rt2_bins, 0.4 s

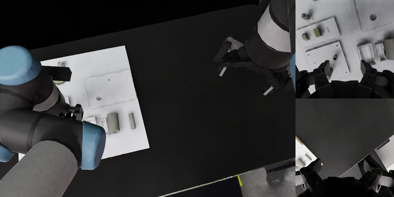R 334 -251 306, 1 1 -100, -67 -74 -2, 85. L 440 167 93, 1 0 -100, -33 -94 0, 62. Camera 149 4 760, 40 -11 -91, -26 -96 0

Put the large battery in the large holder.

0 128 128 128 128 128 128 0 122 89 128 128 128 24 27
